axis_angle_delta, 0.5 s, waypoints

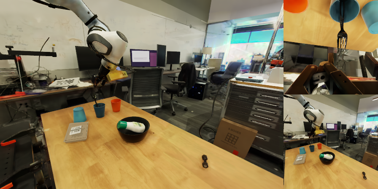R 555 236 224, -16 60 -78, -97 -26 0, 52. Camera 281 -483 407, 63 71 -32, 75 -66 1

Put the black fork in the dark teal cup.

done
